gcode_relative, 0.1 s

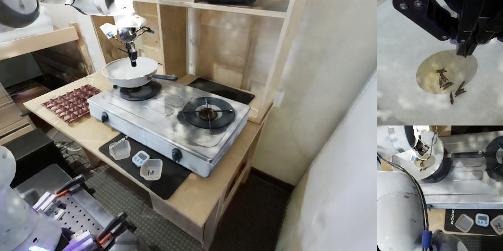R 674 277 247, -2 0 -100, -45 -89 1, 7. Camera 101 -466 624, 61 44 -65, 58 -81 -1

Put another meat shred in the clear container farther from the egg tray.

G91 G1 X0.0 Y0.0 Z0.0 A0.0 B0.0 C0.0 S6.2
